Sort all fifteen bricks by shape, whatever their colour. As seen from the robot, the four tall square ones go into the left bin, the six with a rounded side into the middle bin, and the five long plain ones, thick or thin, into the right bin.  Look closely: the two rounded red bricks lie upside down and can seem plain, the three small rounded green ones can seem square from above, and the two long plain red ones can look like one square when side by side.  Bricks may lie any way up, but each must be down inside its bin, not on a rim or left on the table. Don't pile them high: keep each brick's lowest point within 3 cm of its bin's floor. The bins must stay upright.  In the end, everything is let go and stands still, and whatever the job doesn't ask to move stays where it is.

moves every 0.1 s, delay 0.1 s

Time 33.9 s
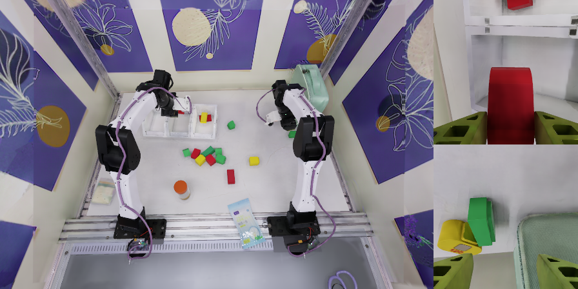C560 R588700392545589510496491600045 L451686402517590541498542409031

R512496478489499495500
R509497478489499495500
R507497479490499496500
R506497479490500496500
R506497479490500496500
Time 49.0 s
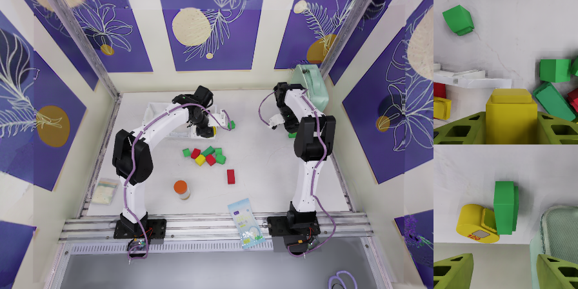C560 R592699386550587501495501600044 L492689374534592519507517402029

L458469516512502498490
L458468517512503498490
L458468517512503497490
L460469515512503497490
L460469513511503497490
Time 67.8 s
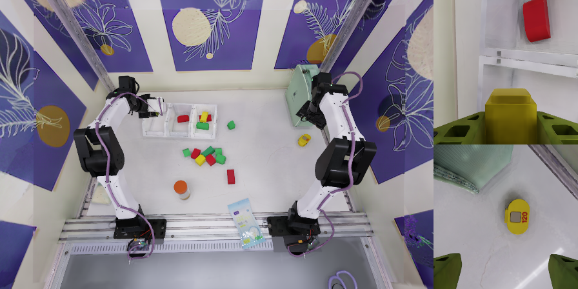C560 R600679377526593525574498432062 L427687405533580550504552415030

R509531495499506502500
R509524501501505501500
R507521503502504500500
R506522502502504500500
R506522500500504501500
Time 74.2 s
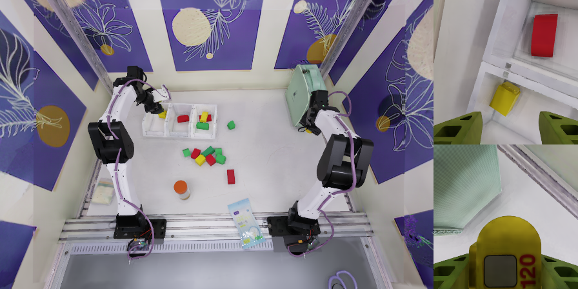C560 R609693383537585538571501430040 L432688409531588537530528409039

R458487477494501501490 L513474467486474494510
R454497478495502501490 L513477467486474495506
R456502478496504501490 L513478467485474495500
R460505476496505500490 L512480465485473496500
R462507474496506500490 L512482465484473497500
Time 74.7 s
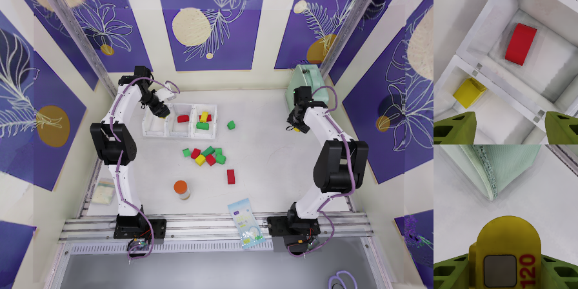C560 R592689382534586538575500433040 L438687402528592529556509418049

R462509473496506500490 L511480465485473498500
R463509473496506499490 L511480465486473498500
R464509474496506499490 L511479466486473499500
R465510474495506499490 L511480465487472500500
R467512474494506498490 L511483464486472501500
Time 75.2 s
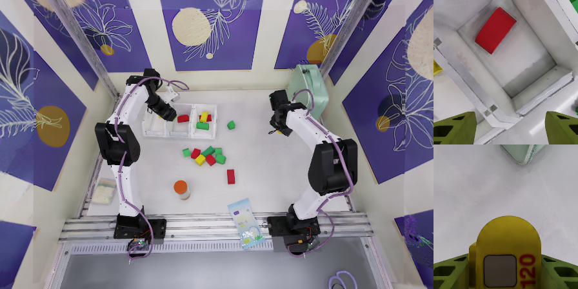C560 R573690379533586540575502434040 L444689394525595518578492437049

R468514475494506498490 L511486465487472501500
R467516477494506497490 L509489464487472502500
R467515479494506497490 L508493464486472502500
R467512481495506497490 L508493465487472503500
R468510482495506497490 L509493466487472504500
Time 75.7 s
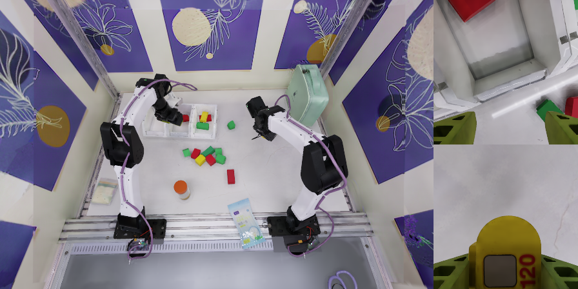C560 R555694375531587539575503434040 L450693385521598507592483466049

R469509482495506496490 L509494465488471505500
R469510481495506495490 L509494466488471506500
R470511480495506495490 L508495465488471507500
R471511480495506495490 L508494467489472507500
R487509482495506494490 L503490473492479506500
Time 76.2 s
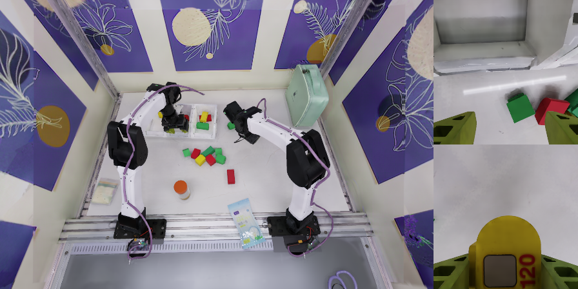C560 R536697374530587539574505433040 L456699377517599497599483499049

R490508483495505494490 L501489474492480506500
R493507482495505493490 L500489476493482507500
R490507484495504493490 L501491474492482507500
R495507483494503493490 L500489477493487506500
R499507483494503492490 L499489478494489506500
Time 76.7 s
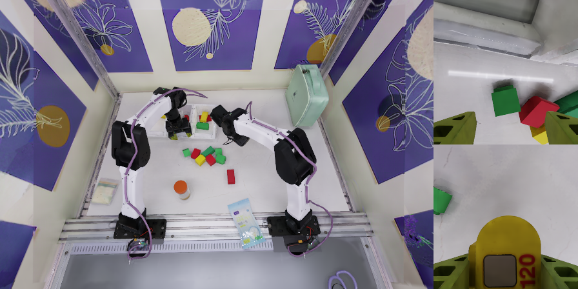C560 R525698372529587539573506432040 L459702372514599492597488521049

R503506484494504492490 L497490479494490506500
R502506485495503492490 L497491479494491506500
R502506485495503492490 L497490480494492506500
R504506485494502492490 L497490480494493506500
R505506486494503492490 L496491480494493506500
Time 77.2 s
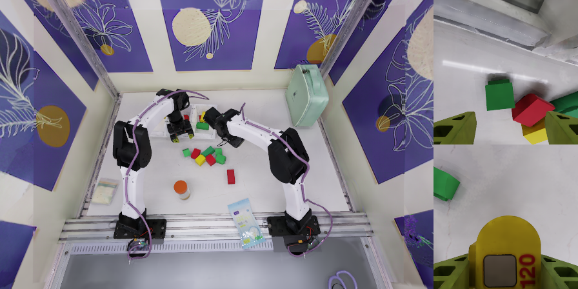C560 R520699371530587539572506431040 L461703370513599490594490532049

R506506485494502492490 L496492480494493506500
R505506485494502492490 L496493479493493506500
R508506485495502492490 L495492481494495506500
R510505486495502492490 L495491482495497505500
R513505486495502492490 L494491483495498505500
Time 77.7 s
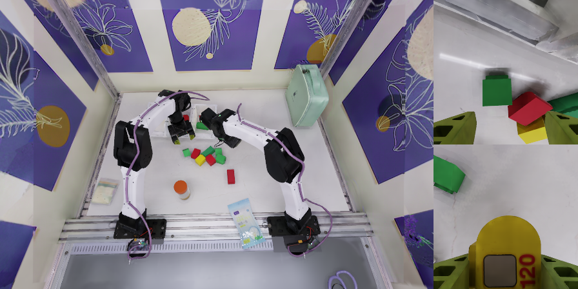C560 R517699371530587539572506431040 L462703369513598488592493538049

R514505487494502492490 L494491484495499505500
R514505487494502491490 L494490485496499505500
R514505487494502491490 L494490485496499505500
R512504488495501492490 L494490486496500504500
R510502490496501494490 L495490489497500503500
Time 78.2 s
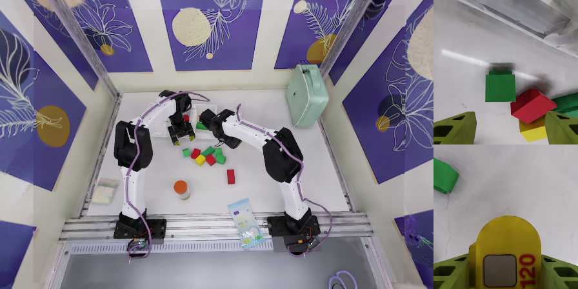C560 R518700370533587537571503430040 L462704367511598486592496539049

R507500493497500496490 L496491493
R505500495 L497491498
R503501498 L499492501
L501493502
L501496503
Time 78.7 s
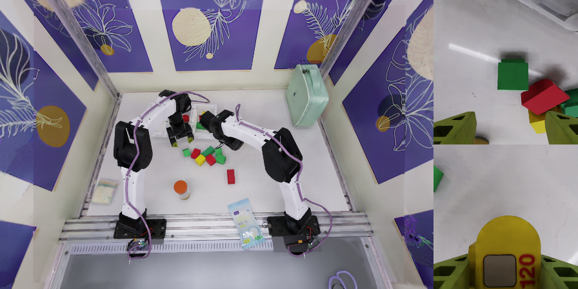C560 R520701368537587534571497430039 L460702364508598482592500539049

L501498503
L501499503
L501499503
L501500503
L501500503
L501500502
L501500502
hold
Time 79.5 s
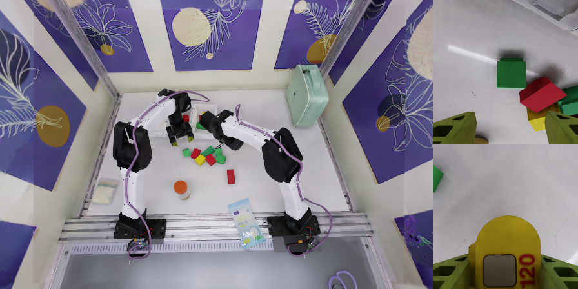C560 R520701368537587534571497430039 L460701364508598483592499539049

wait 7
L502507503508500501500
L503512506515500503500
L502524504518500504500
L503532506518499505500
R499510500 L501541509514498504500
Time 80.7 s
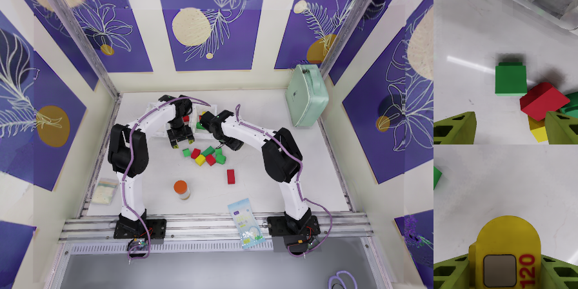C560 R520701367537587534571497430039 L461704363506600493593497538049

R499520500 L500545512510498503500
R499529500 L499533510506498502500
R497531503 L499522506503499502500
R495528504 L497517500499499503500
R495523505 L495517495496499504500
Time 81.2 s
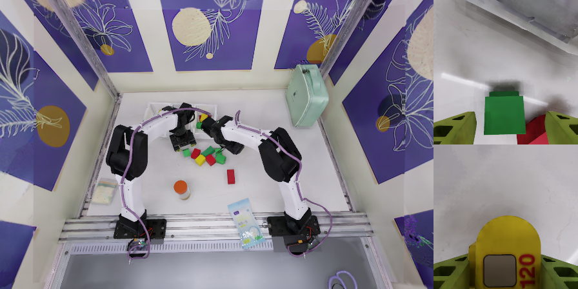C560 R521709366538587533571495430039 L461713365505600503592494538049

R495513505502500502490 L495517494496499504500
R496506504 L495517493496499503500
R496503503 L495517493496499503493
R498503502 L496517493496499503493
R499503501 L496517493496499503486
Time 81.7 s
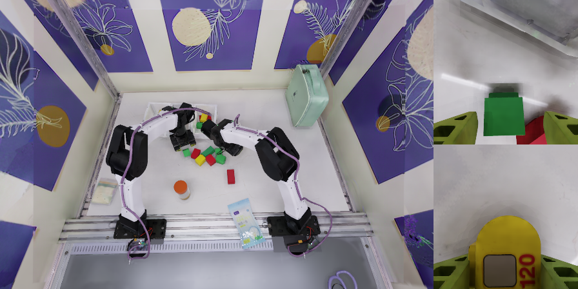C560 R520713367537587534571497430039 L461713365505600504592494538044

R499503501 L495517493496499503486
R499503500 L495516493496499503486
R500502500 L496514495497499503486
L498509498498500502486
L500503500500500501487
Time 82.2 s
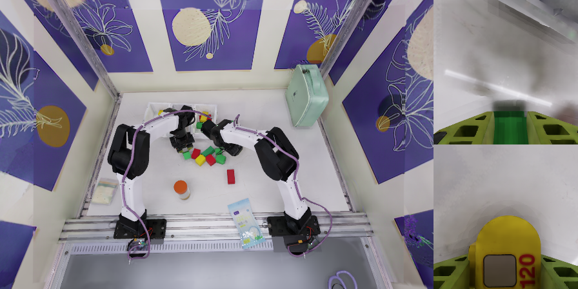C560 R520713367537587534571498430039 L460716364502600500592498539019

L501500501500500500490
L501499501500500500493
hold
hold
hold
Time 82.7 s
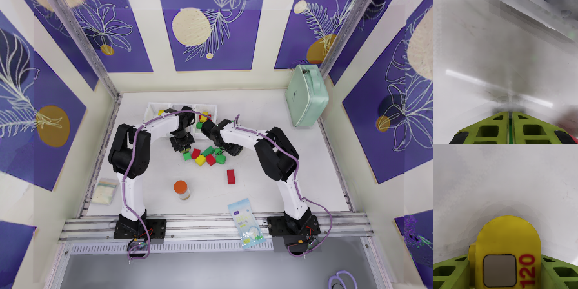C560 R520714367537587534571498430039 L460717364502600500592498539000

hold
R500500500500500500519
R500500500500500500519
R500500500500500500514
L501498501
hold
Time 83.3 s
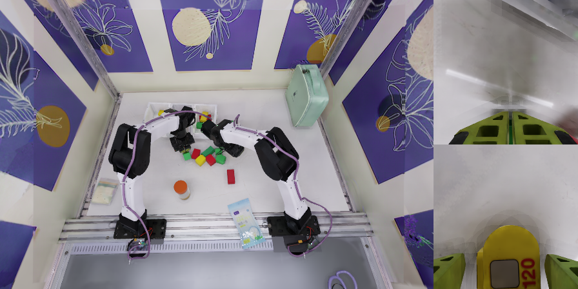C560 R520714367537587534571498430057 L460717364502600500592498539000

hold
hold
hold
R500486500
R500471500
R501457500
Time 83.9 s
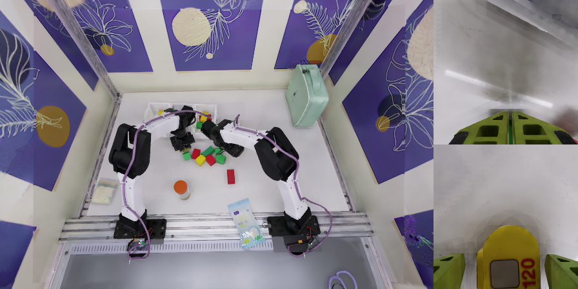C560 R520713367537587534571497430057 L460717364502600501592498539000

R501444500
R514445496501500503500
R528448492501499504500
R540458488501499507500 L500486499
R548470488500499508500 L500473500
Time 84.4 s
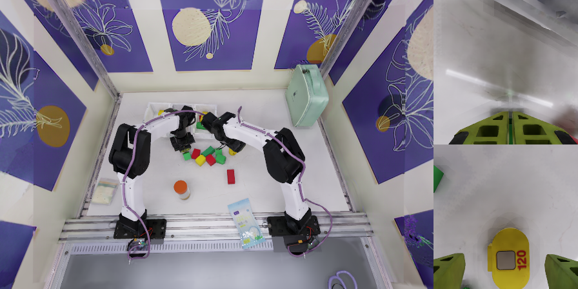C560 R523701367534587536572500430057 L460717364502600500592498539000

R546481491500498510493 L500461500
R538485495502496512493 L499454498
R533485498504495514495 L497450496
R531483500506495515500 L496447494501499500500
R531483501506495515500 L493450502503493501500
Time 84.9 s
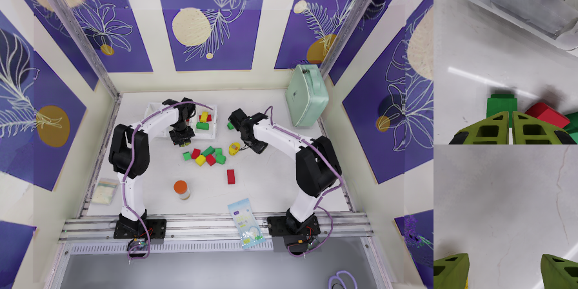C560 R545697362529590532571502430051 L461706366502600499592499539000

R530483502507495515500 L490455508505487503500
R530483502507494515500 L486465515508481504500
R530484501507493514500 L482476519508477505500
R530483501507493514500 L480487520507474506500
R529483502508492514500 L479491525508473506500
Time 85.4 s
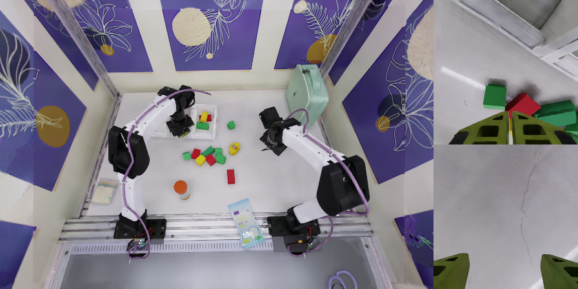C560 R562696359518593533570512429050 L461692371499600507585497553000

R529483502508492514500 L478496527508472506500
R529483502508491514500 L478497527508472506500
R514484504508492511500 L478496528510472505500
R500485507508492508500 L477494529511472504500
R489486508508492506500 L477494529511472504500
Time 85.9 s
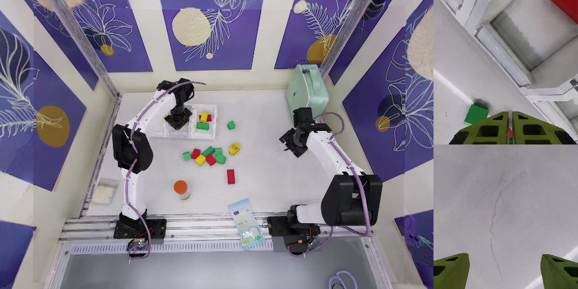C560 R578694356507594534568520430050 L456690381490598516565494576000

R489486508508494505500 L477494531512472503500
R491486508508496504500 L477495530512473503500
R492486508508497503500 L477495528512473503500
R494487508507498503500 L478495528512474502500
R496492506505498502500 L479495525511477502500
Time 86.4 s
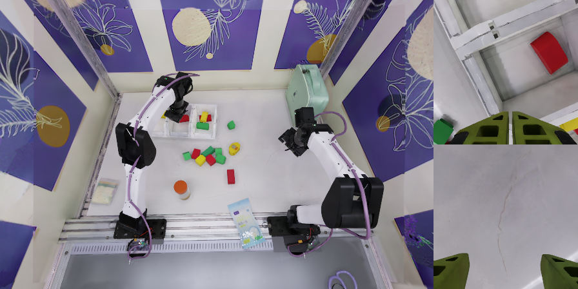C560 R576692357502593537571525434050 L452688392483595525540483590000

R497496504503499501500 L480497521509480502500
R499498502 L482498514506485502500
L483500512505488502500
L484502510505489502500
L484502512505489502500
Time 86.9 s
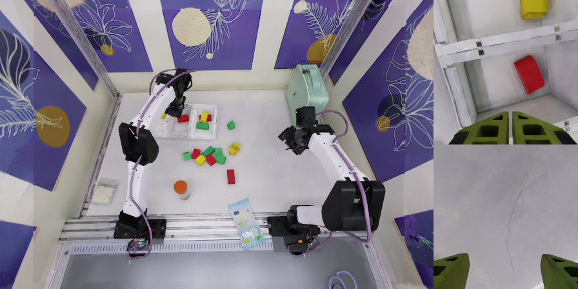C560 R576691359500591541571528436050 L449687398478593529522475594000

L484502514506489502500
L485503516507490502500
L485503515507490502500
L486501514506492501500
L488501513505494501500
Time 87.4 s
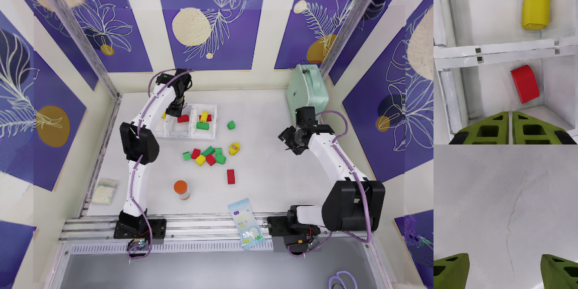C560 R575691359500591541571528436050 L447687399474592530513473595000

L489501513505496501500
L490499512505497501500
L490499512505497501500
L490499511505497502500
L491499509504498501500
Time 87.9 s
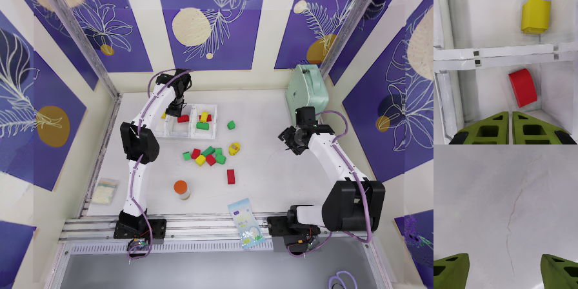C560 R575691359500591541571528436050 L446688401473591531511471595000

L494500506
L498501502
L500502499
L500503497
L500502497
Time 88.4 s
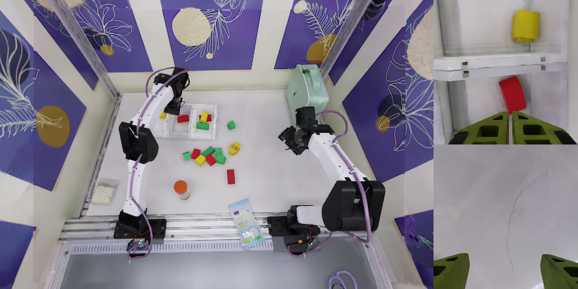C560 R575691359500591541571528436050 L444687403472590533509468594000

L501500498
L501496499
L501496499
L501496500
L501496500
L501496500
L512494490498506501540
L522492480495512501540
L529490470492516502540
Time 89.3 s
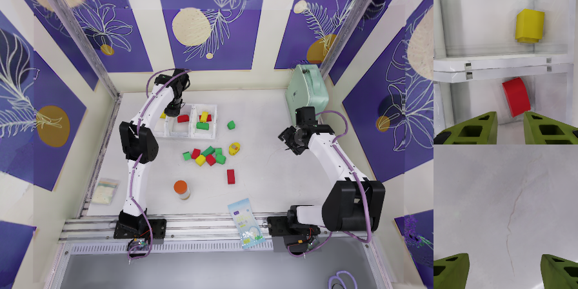C560 R575691359500591541571528436050 L444689403471590532510470595028

L536486462490520502521
L537482458490521501512
L535483456489522500500
L533488454488522500500
L533493454487522499500
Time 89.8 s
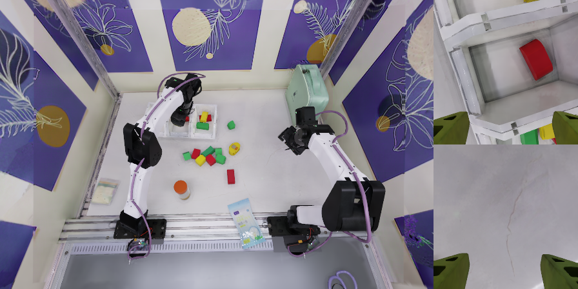C560 R575691359500591541571528436050 L457687393475592530532479592059

L534499453487522499500
L534501454487522499500
L534502454488522498500
L534501456489521498500
L534502456489521497500
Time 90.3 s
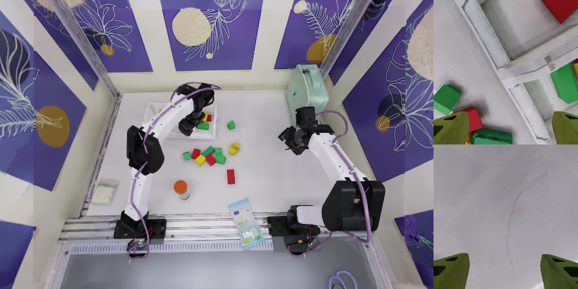C560 R575691359500591541571528436050 L469690379479595523555491583059

L535501458490521496500
L535502458490522496500
L536502459490522495500
L537501460491522495500
L537501460491522494500
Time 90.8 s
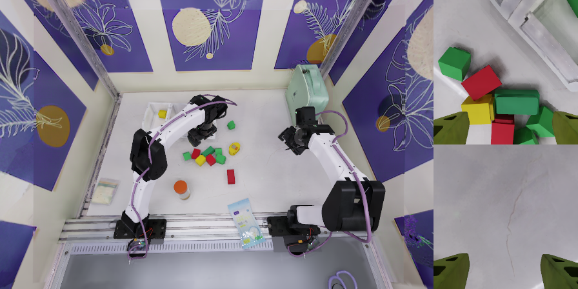C560 R575691359500591541571528436050 L482694365483597517574501567059

L536502460492521494500
L535502460492521494500
L536501460492521493500
L536501460492522493500
L536502459491522493500
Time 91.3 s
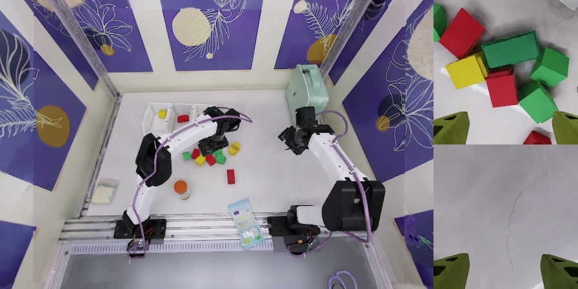C560 R575691359500591541571528436050 L494698352489599512588504546059

L536503459491522493500
L525501469493516494500
L523504471493514495500
L520505472493513496500
L522506471493514496500
